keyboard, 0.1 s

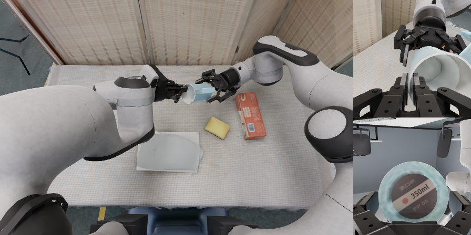R 103 658 404, -88 0 -47, 47 0 -88, 83. L 21 624 398, 76 50 41, 55 -16 -82, 6. Camera 852, 0 92 40, 100 0 0

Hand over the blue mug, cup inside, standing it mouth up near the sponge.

R> d8 f1 w5 z2 L> a6 r4 s4 x6
